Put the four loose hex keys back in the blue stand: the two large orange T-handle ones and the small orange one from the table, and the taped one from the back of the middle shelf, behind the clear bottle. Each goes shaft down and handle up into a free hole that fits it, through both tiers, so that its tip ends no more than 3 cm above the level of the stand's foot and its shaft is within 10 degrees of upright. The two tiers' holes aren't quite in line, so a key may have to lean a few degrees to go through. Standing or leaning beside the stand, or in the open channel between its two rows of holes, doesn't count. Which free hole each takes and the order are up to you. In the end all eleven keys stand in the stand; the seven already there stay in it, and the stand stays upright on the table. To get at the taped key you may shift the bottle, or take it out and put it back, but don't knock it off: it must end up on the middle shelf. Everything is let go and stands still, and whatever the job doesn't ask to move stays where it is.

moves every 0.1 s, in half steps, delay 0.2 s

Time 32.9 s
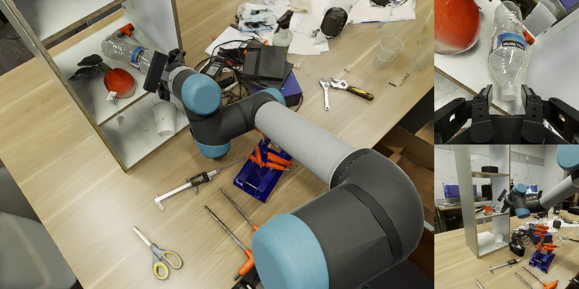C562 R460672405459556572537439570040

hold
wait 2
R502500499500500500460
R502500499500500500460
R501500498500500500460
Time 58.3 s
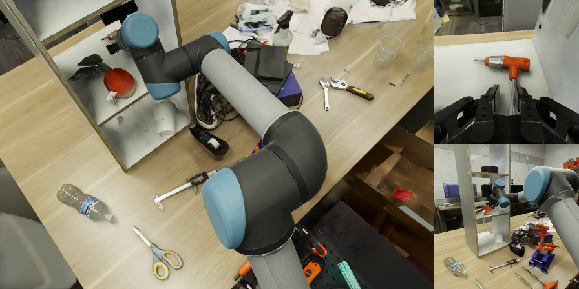C562 R430677434463572559583497555023

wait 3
R502500499500500500476
R502500499500500500476
R502500499500500500476
hold
R504500501500500500486
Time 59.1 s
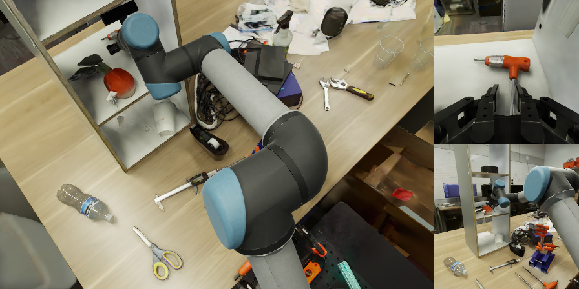C562 R430677434463572559583498555019

R504500501500500500495
R504500501500500500495
R504500501500500500495
hold
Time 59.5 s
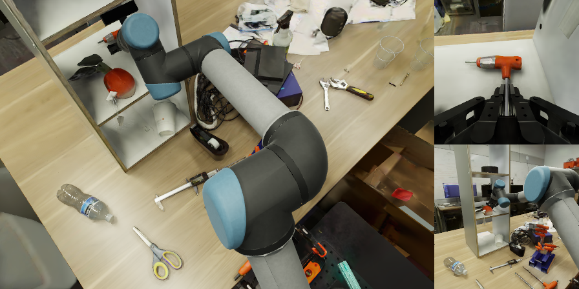C562 R430677434463572559583498555005

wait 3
R512476486
R522452470
R524442463
R526438461
R519452471
R513466481
R508476491
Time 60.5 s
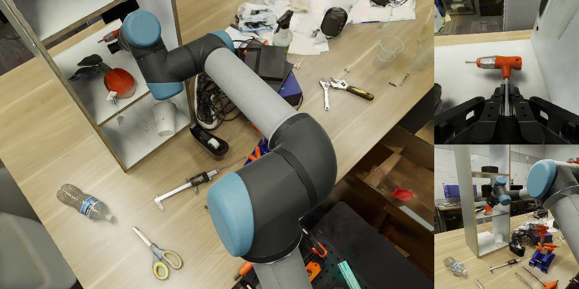C562 R433672430463572559583498555005

R505484496
R504488499
R504490499
R502494501
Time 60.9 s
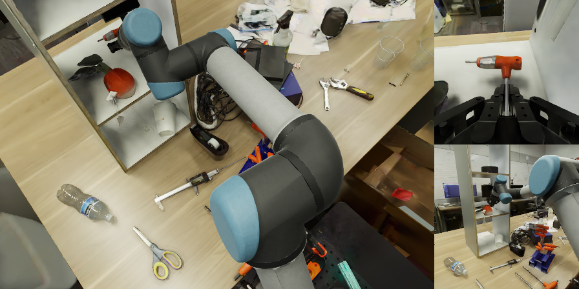C562 R434669428463572559583498555005

hold
hold
hold
hold
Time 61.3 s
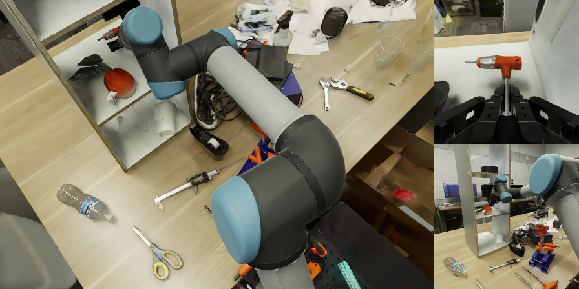C562 R434668428463572559583498555005

R505498494
R518488478500502500495
R541474450500504500495
R567460417498506501495
R594452384498510501495
R617450354498512501495
R633454330498512501495
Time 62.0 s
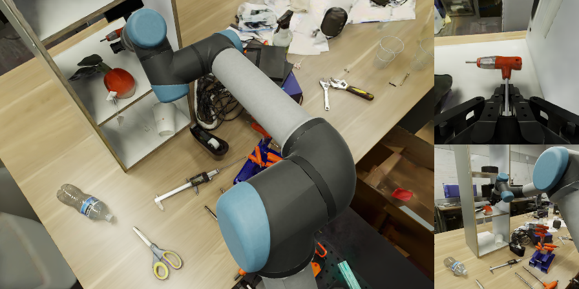C562 R438665423464572559584498554005

R641466315498512501495
R641478311498512501495
R634492320498512501495
R615502342498510501495
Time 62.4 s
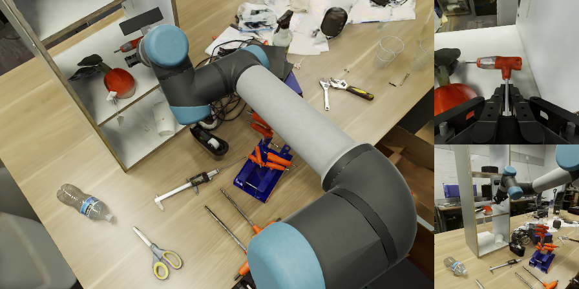C562 R453659405466572560586499550005

R587508380500508500495
R557508420
R534508454
R518506476
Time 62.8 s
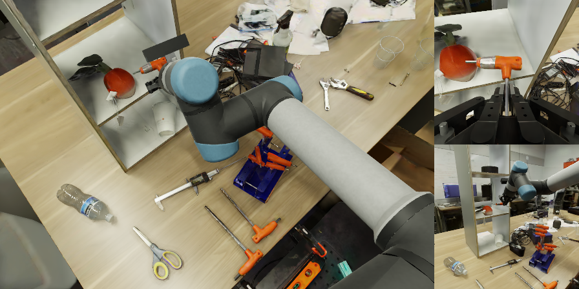C562 R467658385468572561588499547005

R509504489
R505504494
R503502497
hold
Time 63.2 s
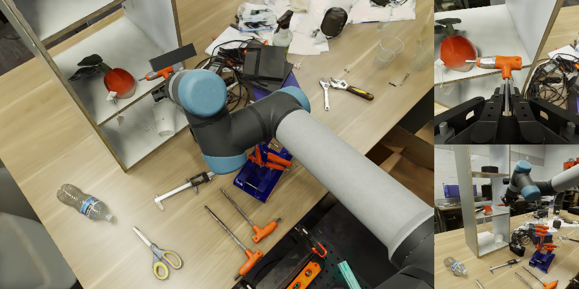C562 R470659381469572562589499546005

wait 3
R486510488
R450536452496500499495
R400572398492498500495
R352614334487498500495
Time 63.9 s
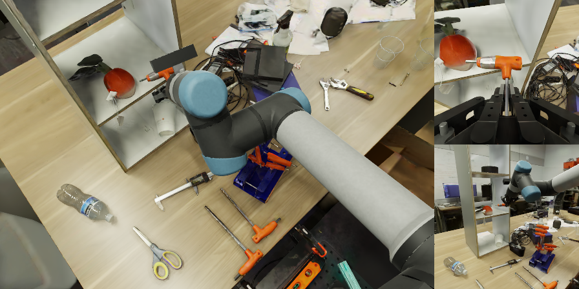C562 R470659380469572562589499545005

R369602351489498499495
R353624302489498499495
R391594345494498500495
R380614298494498500495
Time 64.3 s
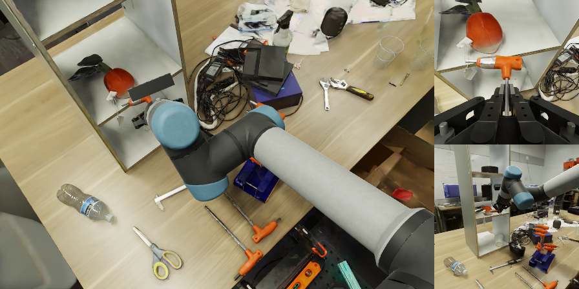C562 R457669366469575559589501546005

R410588341
R404604299
R409612275498496499495
R429590314
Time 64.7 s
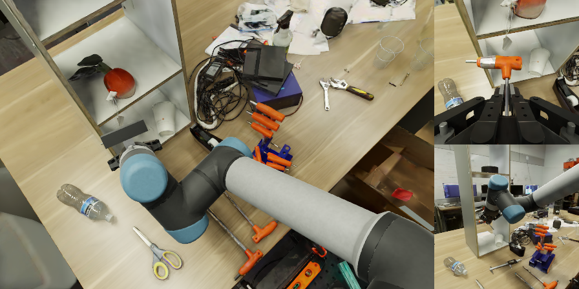C562 R443681345469576557589502546005

R443586317
R460568353
R473548395
R484532434
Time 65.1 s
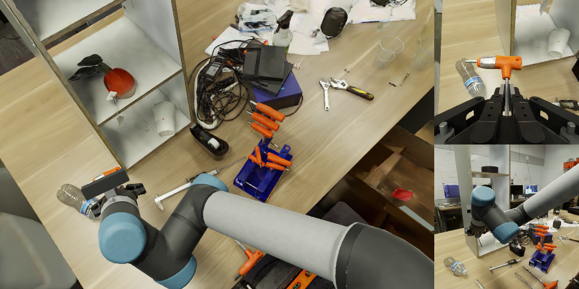C562 R434692322469576556588502547005

R491520463
R494512481
R497510489
R496508493
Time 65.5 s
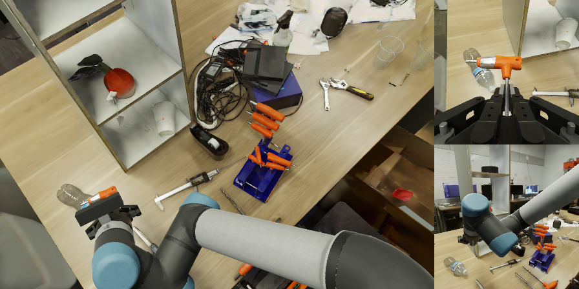C562 R432696312468576556588502547005

R496506495
R497504497
hold
hold
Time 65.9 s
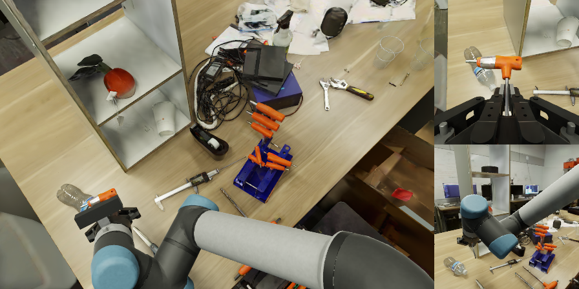C562 R432697311468577556588502547005

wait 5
R493512496
R474552483502502499495
R451610461504504499495
R432674433506508498495
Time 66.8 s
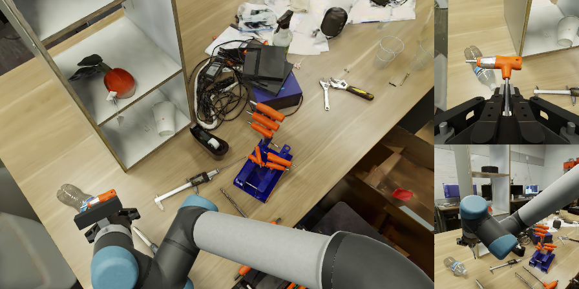C562 R431698311469577556588502547005

R423730404508508498495
R439692416508508498495
R449714400510506499495
R465718391511506501495
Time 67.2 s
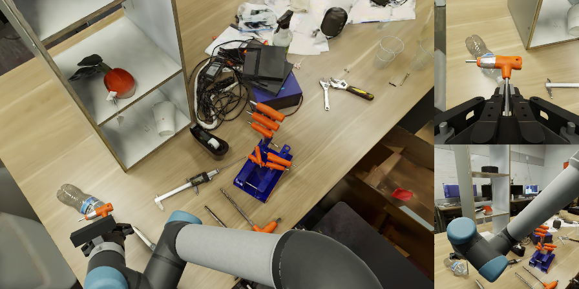C562 R424715304471576558589500545005

R479714389511506501495
R490682405509504502495
R498626432506504500495
R502578458
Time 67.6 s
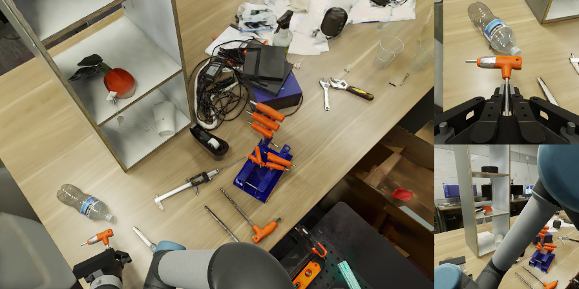C562 R419740292472573562590498543005

R501540477
R501520489
R500510494
R501506496
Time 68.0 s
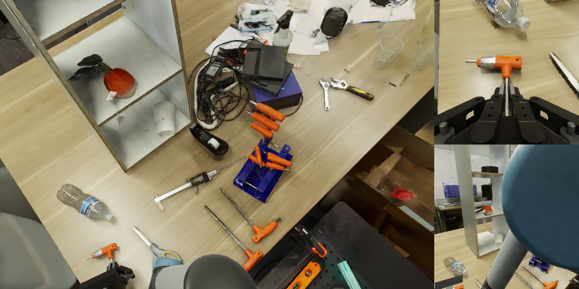C562 R419752286473572564591497541005

R501504498
hold
hold
hold
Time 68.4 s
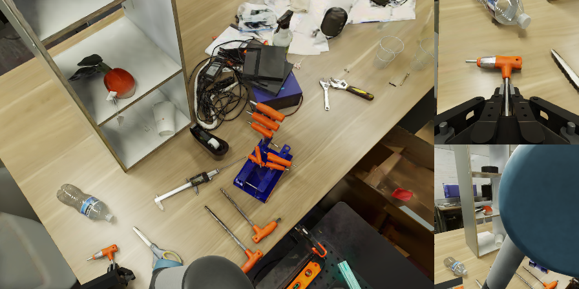C562 R419753285473572564591497541005

hold
R500502500
R500506500
R500506500500498500520
R500504500500498500520
R500502500500500500520
R500502500500500500520
